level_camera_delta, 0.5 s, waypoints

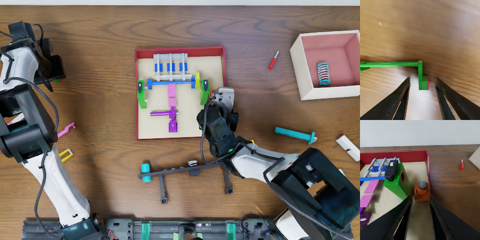R 113 825 337, 5 51 86, 100 -1 -5, 33. L -401 877 452, -7 96 27, 96 0 26, 46. Camera 900, 0 95 32, 100 0 0

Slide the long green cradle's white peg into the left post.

R500500500500500500499 L502508495498500499501
